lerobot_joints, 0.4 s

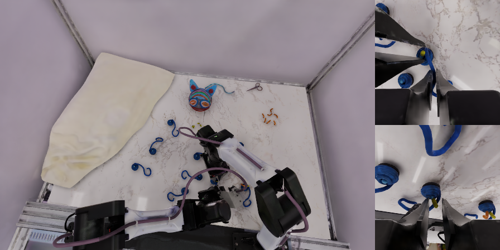R joints 32 109 74 -61 -1 12, 229 -140 39, -10 -3 -99, 37 -93 -1, 19. L joints -78 114 67 1 -31 2, 181 -130 39, 62 -47 -63, -78 -50 -39, 5. Camera 54 -30 864, 44 2 -90, 6 -100 1
{"right_j1.pos": 32.2, "right_j2.pos": 109.2, "right_j3.pos": 74.2, "right_j4.pos": -61.4, "right_j5.pos": -1.2, "right_j6.pos": 11.8, "right_grip.pos": 22, "left_j1.pos": -78.2, "left_j2.pos": 114.5, "left_j3.pos": 67.0, "left_j4.pos": 1.1, "left_j5.pos": -30.6, "left_j6.pos": 2.4, "left_grip.pos": 6}

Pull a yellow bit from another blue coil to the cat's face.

{"right_j1.pos": 32.2, "right_j2.pos": 109.3, "right_j3.pos": 74.2, "right_j4.pos": -61.3, "right_j5.pos": -1.2, "right_j6.pos": 11.8, "right_grip.pos": 0, "left_j1.pos": -78.2, "left_j2.pos": 114.5, "left_j3.pos": 67.0, "left_j4.pos": 1.1, "left_j5.pos": -30.6, "left_j6.pos": 2.4, "left_grip.pos": 0}
